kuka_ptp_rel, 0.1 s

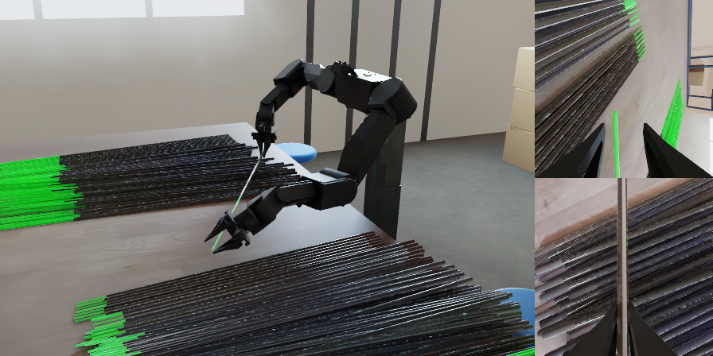R joints -20 87 51 -114 -59 28 30, 276 -327 128, 24 45 -86, 88 -48 0, 9. L joints 49 -18 15 45 59 27 -46, 685 417 137, 82 -14 -55, 50 -29 82, 38. Camera 987 1688 805, -32 -88 -34, -94 34 0

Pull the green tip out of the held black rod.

R: PTP_REL {A1 -0.47, A2 -1.23, A3 -0.44, A4 1.20, A5 -1.69, A6 -1.23, A7 2.35}
R: GRIP(0.0)
L: PTP_REL {A1 0.17, A2 -0.32, A3 -1.25, A4 -0.22, A5 -0.68, A6 0.09, A7 -1.57}
L: GRIP(60.4)
